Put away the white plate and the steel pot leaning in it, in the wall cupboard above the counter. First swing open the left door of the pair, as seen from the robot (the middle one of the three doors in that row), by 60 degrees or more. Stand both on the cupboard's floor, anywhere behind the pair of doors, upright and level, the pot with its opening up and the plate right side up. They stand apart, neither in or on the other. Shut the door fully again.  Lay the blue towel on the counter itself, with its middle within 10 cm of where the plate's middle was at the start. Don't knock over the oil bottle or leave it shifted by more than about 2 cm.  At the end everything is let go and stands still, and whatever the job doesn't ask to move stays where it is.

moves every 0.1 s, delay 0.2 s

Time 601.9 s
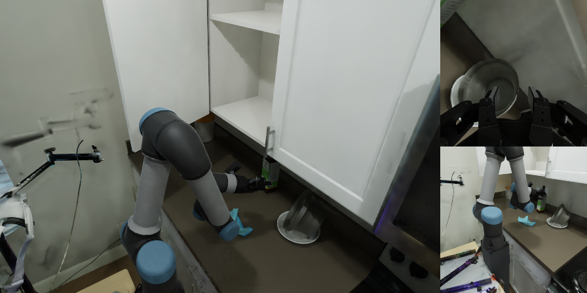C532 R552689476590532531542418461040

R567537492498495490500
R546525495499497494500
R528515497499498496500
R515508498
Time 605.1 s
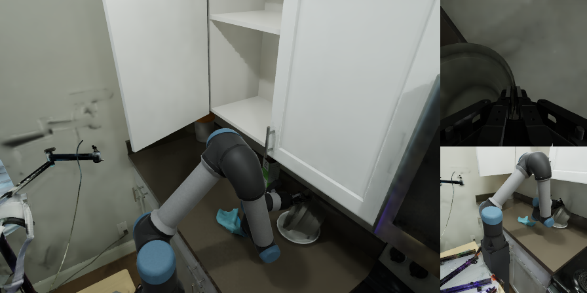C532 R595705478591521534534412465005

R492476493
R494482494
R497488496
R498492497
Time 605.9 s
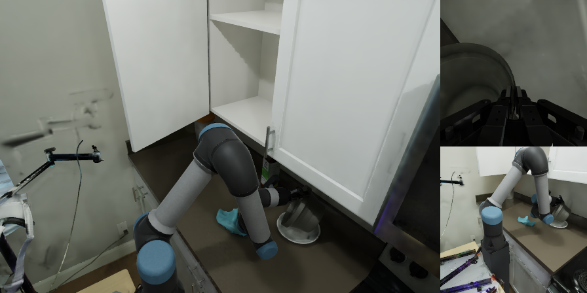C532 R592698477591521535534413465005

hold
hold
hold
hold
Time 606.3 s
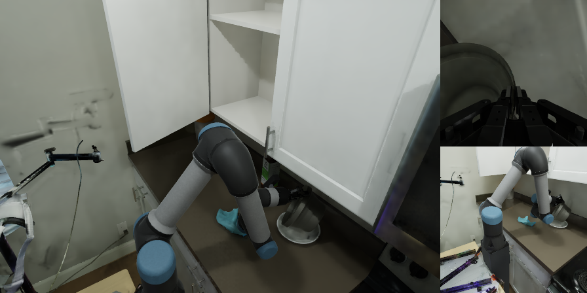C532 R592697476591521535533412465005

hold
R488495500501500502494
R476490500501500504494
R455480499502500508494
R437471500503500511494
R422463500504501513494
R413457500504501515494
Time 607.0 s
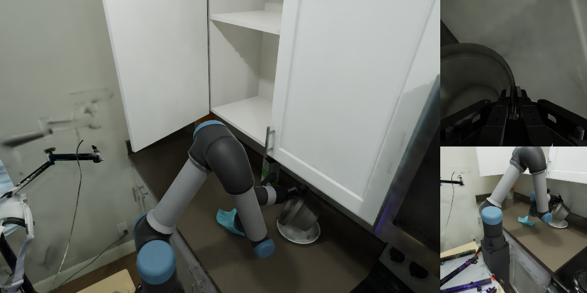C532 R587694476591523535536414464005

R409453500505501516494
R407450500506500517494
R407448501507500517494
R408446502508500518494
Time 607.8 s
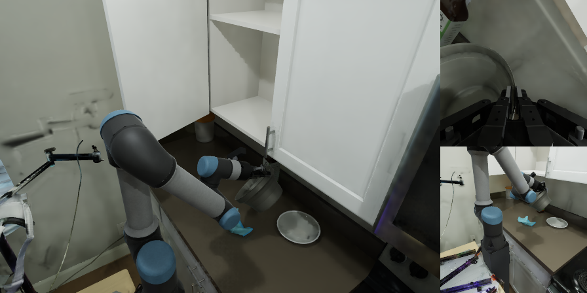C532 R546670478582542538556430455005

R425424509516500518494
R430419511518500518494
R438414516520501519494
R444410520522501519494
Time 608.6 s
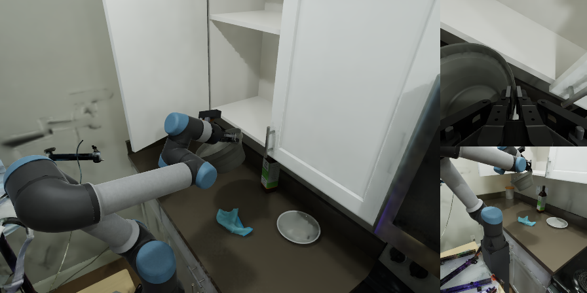C532 R514633486569551551571465439005

R515428566516513521494
R530439573513515520494
R543453579510517519494
R551464582508518518494
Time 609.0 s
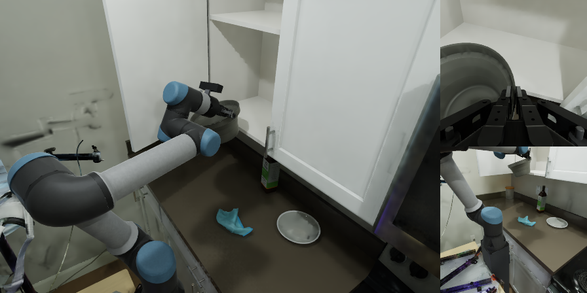C532 R513612498564553555570489429005

R556479585506520517494
R559492586504522516494
R557506582502523515494
R555517577500523513494
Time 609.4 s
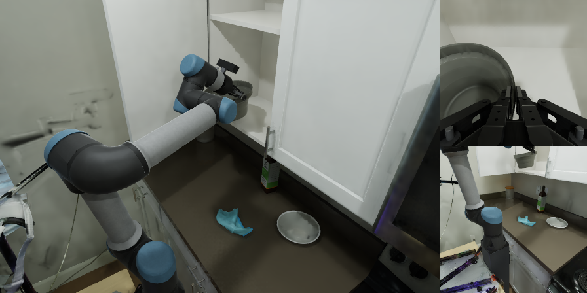C532 R525602517564559550559505419006

R547522566499520511494
R540525557499517509494
R532525544499513506494
R525525534499509504494
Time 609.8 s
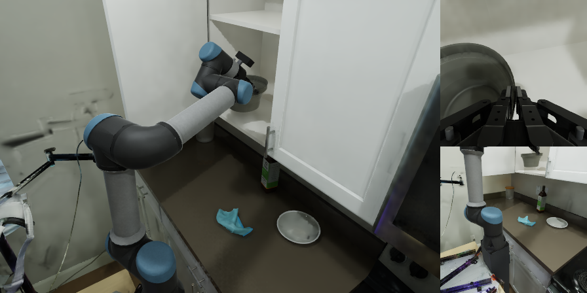C532 R539605534565566539542511410006

R517524524499506503494
R512524516499503502494
R507521511
R503519507
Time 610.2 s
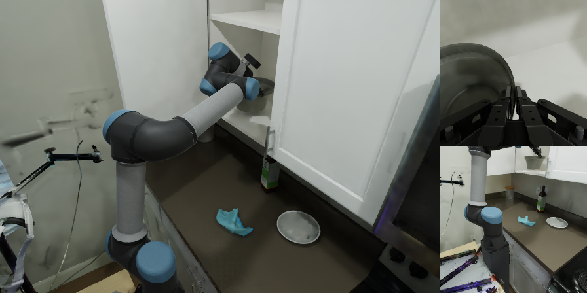C532 R546610542565569532533513407006

R502514505
R501511503
R500507503500500500530
R500504502500500500530
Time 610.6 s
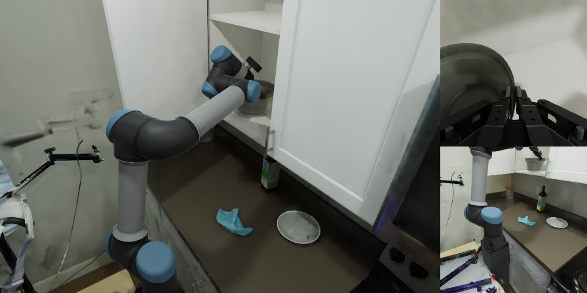C532 R547614544565569532533512406006

R500503502500500500530
R500503502500500500530
R500503502500500500522
R500503502500500500508
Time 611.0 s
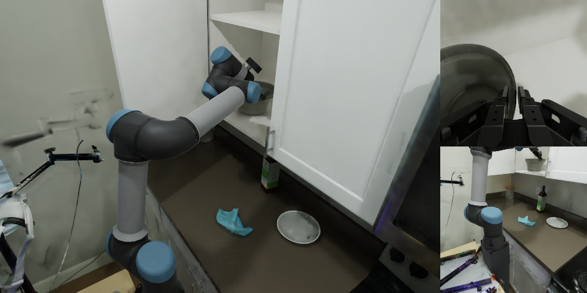C532 R547614544565569532533513406020

R500503502
R500503502
R500503501
R500502501
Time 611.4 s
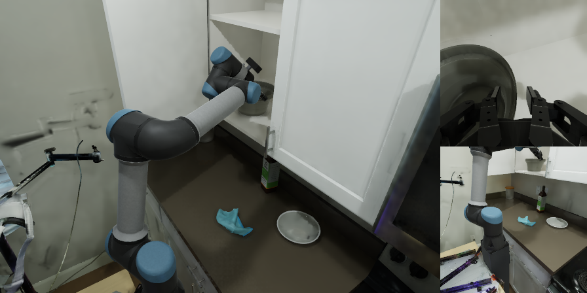C532 R547614544565569532533513406035

hold
hold
hold
hold
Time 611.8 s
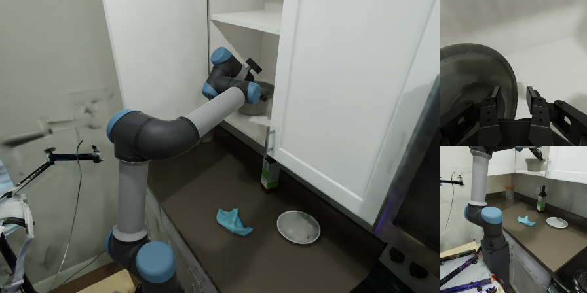C532 R547615545565569532533513406036

hold
R494491497
R489482494
R482471490
R476460487
R470466476497499500500
R466475467493497500500
R459495449486495501500
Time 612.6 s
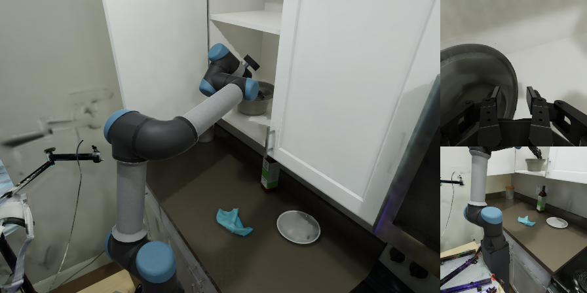C532 R544611543565569531533512406036

R452513433479492501500
R452538425474491500494
R454557422470490499494
R462575427469491498493
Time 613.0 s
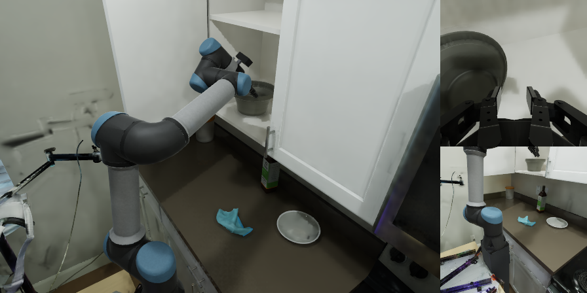C532 R534609533563573526536503407036

R470588433468492497490
R478598441469493495495
R484604448470494494500
R491608455471494493500
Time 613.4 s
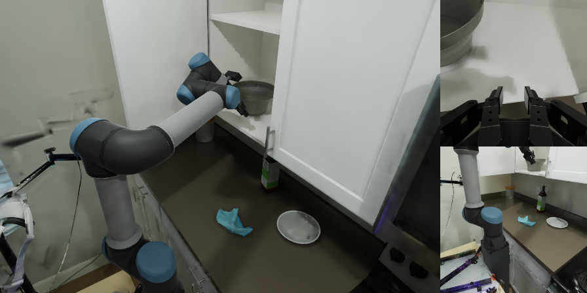C532 R524626516562578512543479412030

R496611460471495493500
R503612466472495493500
R508614471472495493500
R517614477473496494500
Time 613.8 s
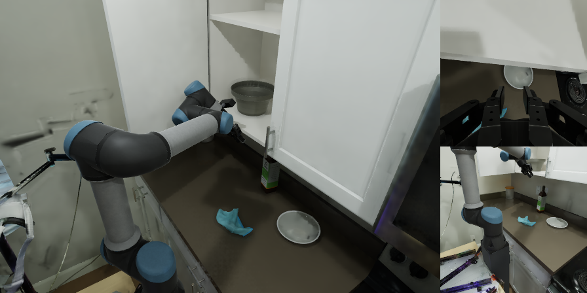C532 R521652505565576495545456422027

R523614482474496495500
R532613489475497497500
R540611494476498498500
R549608500477499499500
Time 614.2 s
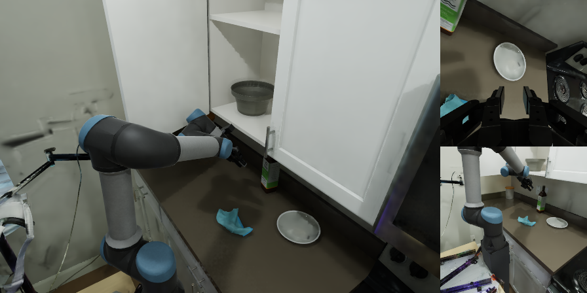C532 R525679500569570481545438436027

R556605505478500500500
R561602509479500501500
R565600511480500501500
R567596511482500501500
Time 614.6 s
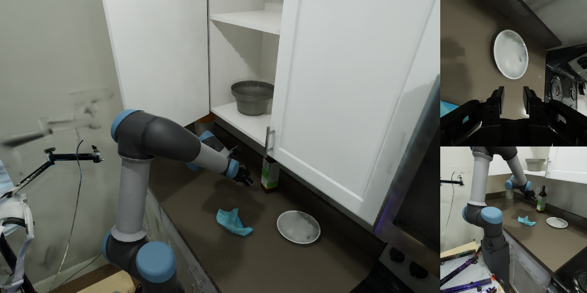C532 R535706499569565468546426450027

R568593509483500501500
R561579504487501501500
R553565499490501501500
R537544497494501501500
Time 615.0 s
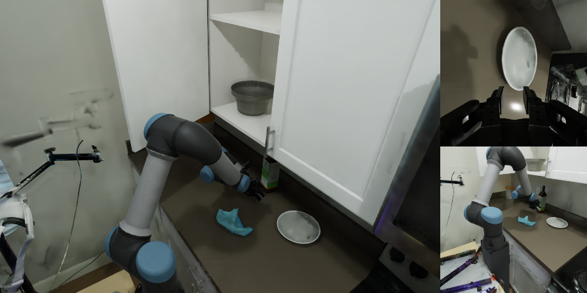C532 R551729502569560459547420462027

R524526497496500500500
R514514497
R508506498
R506502499
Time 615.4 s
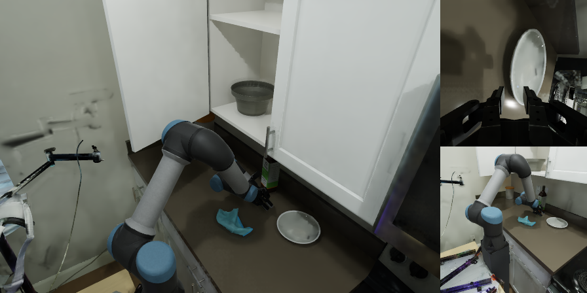C532 R560742501568558455548418468027

R504500499
R503500499
R502499500
hold
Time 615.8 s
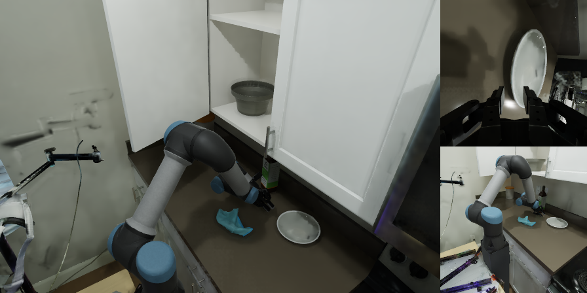C532 R562743501568557454548418468027

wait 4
R508507496
R517515492
R525522488
R531527485
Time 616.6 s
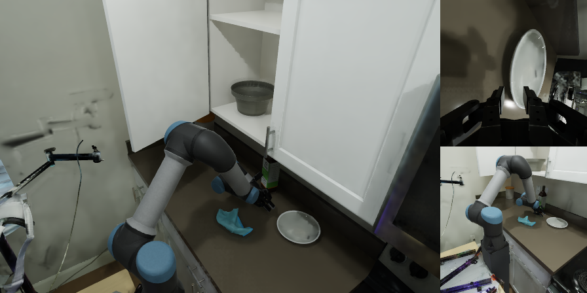C532 R563743501568557454547418468027

R530526485
R528524485
R523520487
R519517489
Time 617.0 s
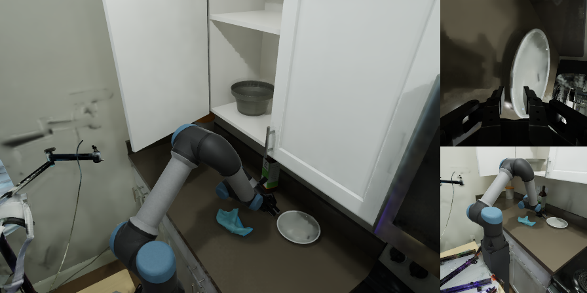C532 R569748497568557454547418468027

R513512492500500501473
R509509494500500501473
R505506497500500501473
R503504498
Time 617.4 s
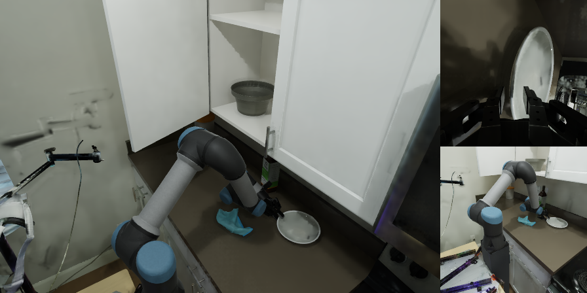C532 R574752494568557454547418468027

R502502499500500500483
R501502500500500500493
R500497500500500500493
R500491500500500500493
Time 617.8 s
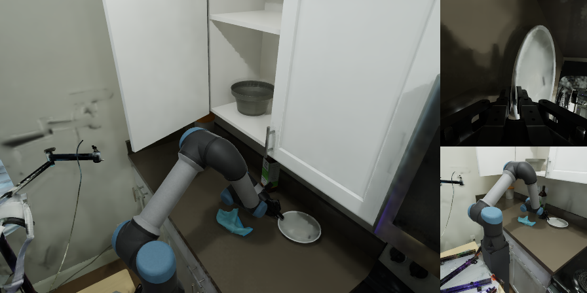C532 R575753494568557454548418468008

R500484500
R500476500
R500471500
R500467500
R500473500
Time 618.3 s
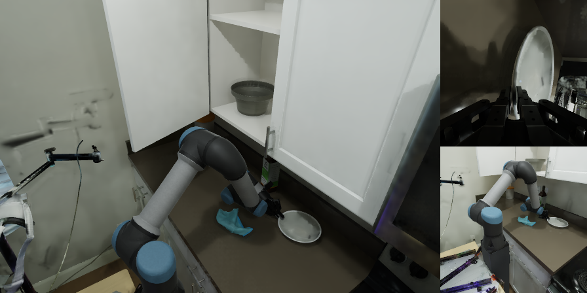C532 R575751494568558454548418468008

R500479500
R500486500
R500490500
R499493500
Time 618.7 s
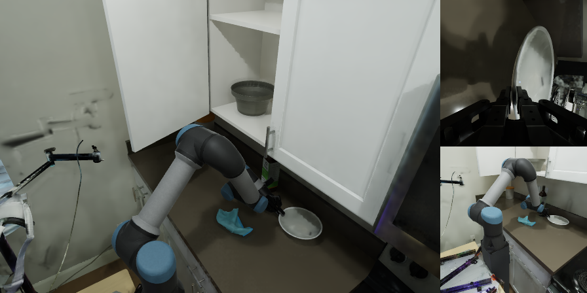C532 R575745494568558454548418468008

R499496500
hold
hold
hold
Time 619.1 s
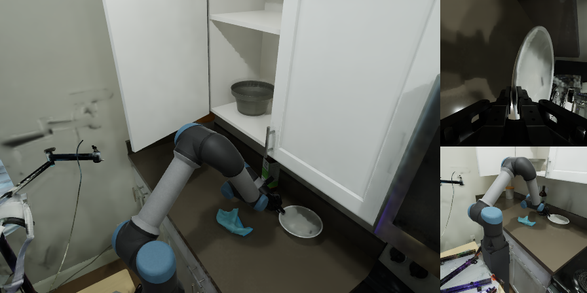C532 R575743494568557454548418468008

R500502500
R500502500
R500502500
R500502500
R500503500
R500503500
R500502500
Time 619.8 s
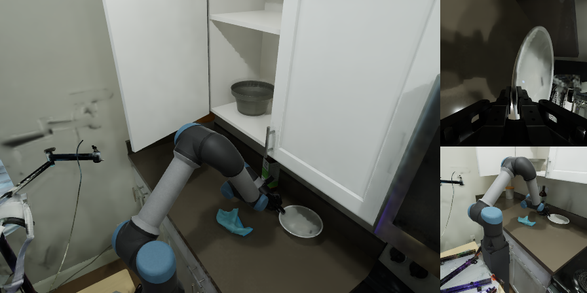C532 R575743494568557454548418468008

hold
hold
hold
hold
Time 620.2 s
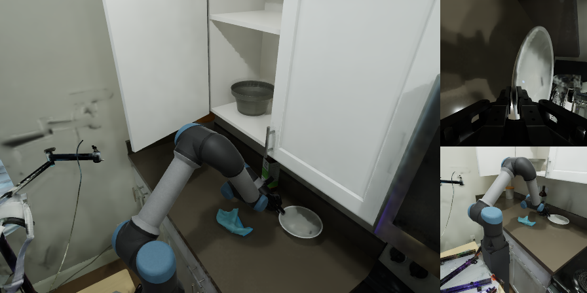C532 R575744493568557454548418468008

R490490499501498500492
R479481497501496500492
R460465493501492500492
R445450490501489500492
R433438487501486499492
R426430485501484499492
R422426483501483499492
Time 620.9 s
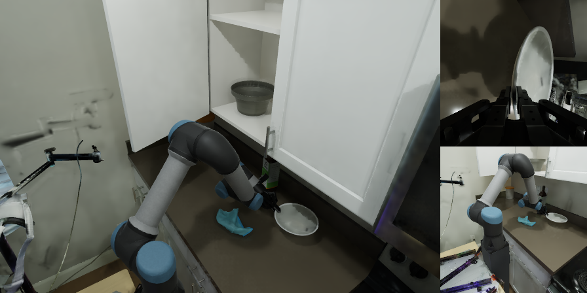C532 R567737492570558458550418471008

R421424482501482499492
R421423480501481500492
R421422479501481500492
R422421478501480500492
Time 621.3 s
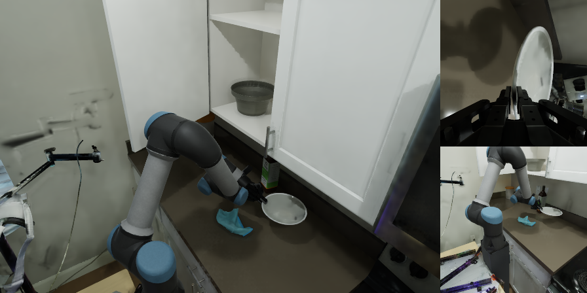C532 R549720489576557468553418478008

R423420478501480500492
R424420477501480499492
R425420476501479499492
R426419475500479499492
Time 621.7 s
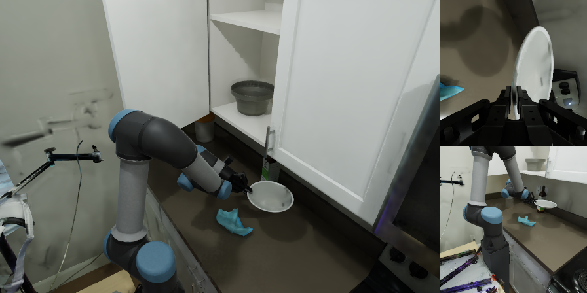C532 R530701485580557481556418486008

R428419474500478500492
R429417474500477500492
R431416474500477500492
R434413477501476500492
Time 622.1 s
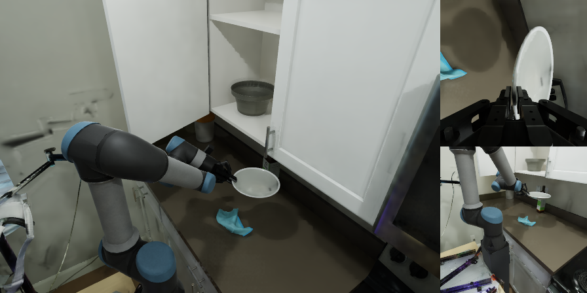C532 R512681481582557496557418496008

R436411480501475500492
R445408490501474500492
R453405500501473500492
R474413517501475500492
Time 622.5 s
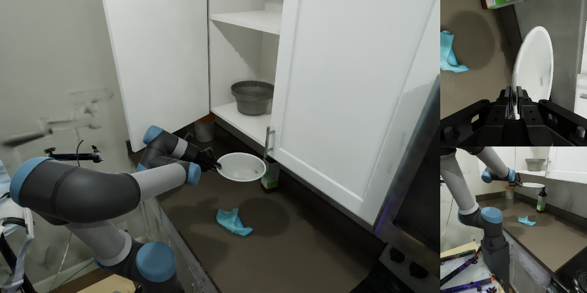C532 R496660476581557512556418507008

R493421532501477500492
R519435548501481499492
R540447560501484499492
R562459563501488499492
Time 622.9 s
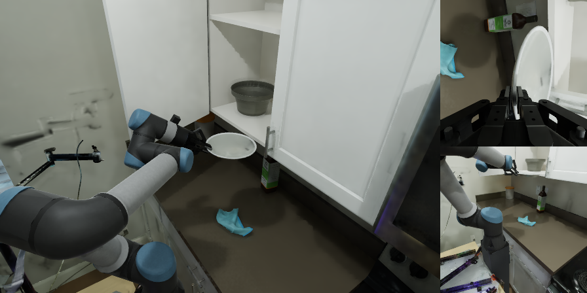C532 R489640480577557529554418518008

R577469562501491499492
R590480553502495499492
R599489544
R601497533502501499492
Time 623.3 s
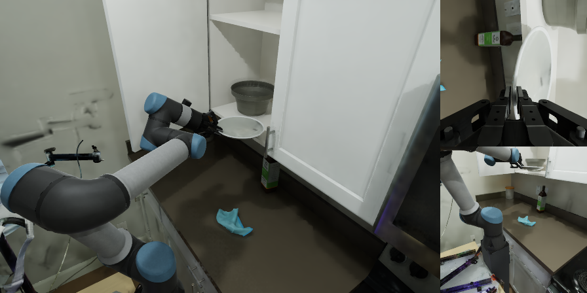C532 R502629494573557538551418524008

R601503525501503499492
R590507519501504499492
R580508514501504500492
R563511512501503500492
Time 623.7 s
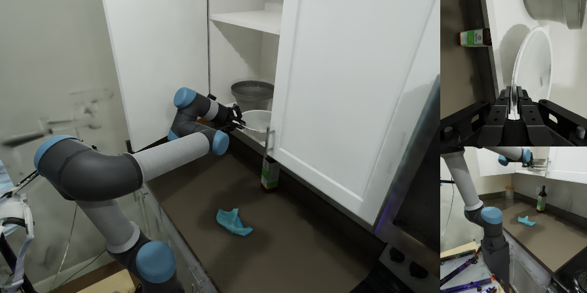C532 R525628503573556538551417524008

R549512510
R534515508
R522516506
R513516504
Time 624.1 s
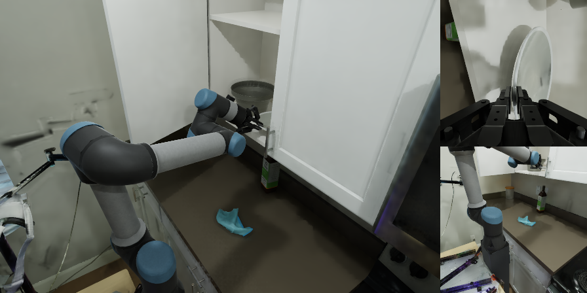C532 R542631505574556537551417522008

R508515502
R504511501
R503508500
R502504500500500500514
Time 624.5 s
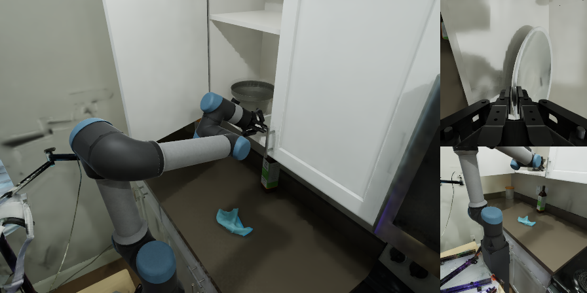C532 R546635506575556536551417522008

R501501499500500500514
R501500499500500500514
R501499499500500500514
R501499499500500500510
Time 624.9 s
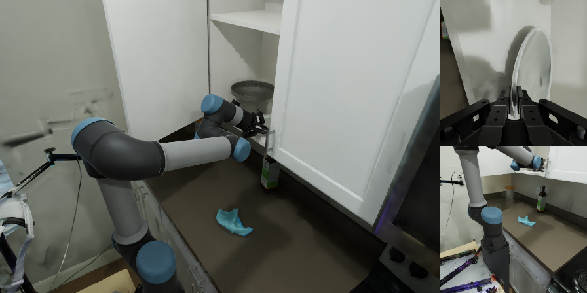C532 R546636507575556536551417522010

hold
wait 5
R491494496
R484488492
R472481486502501500500
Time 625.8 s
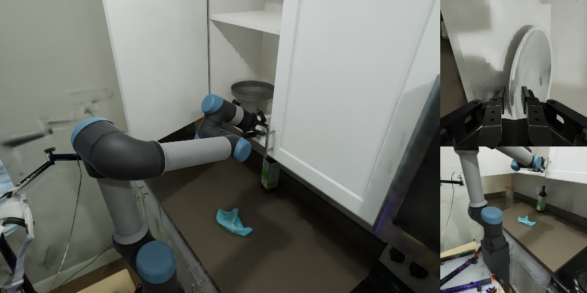C532 R547636506575556536551417522022

R461477481502502501500
R444473472508506505500
R430471465512510508500
R416471459517513511500
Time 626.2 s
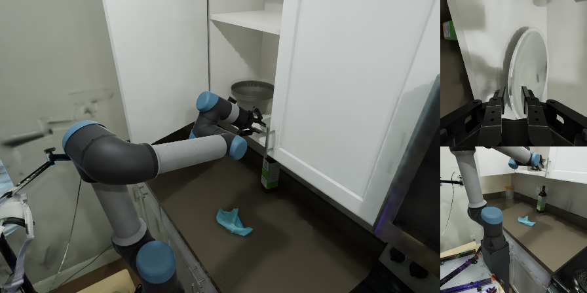C532 R541632504575555537551417520022

R407471455521515513500
R400472455522514515500
R396473455522513516500
R394474458521511517500
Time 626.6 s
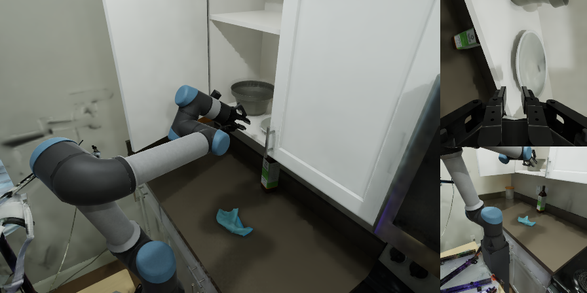C532 R522624495574556537559419504022

R392475459520509517500
R391476461519507517505
R390475463519506516505
R390475464519504516506
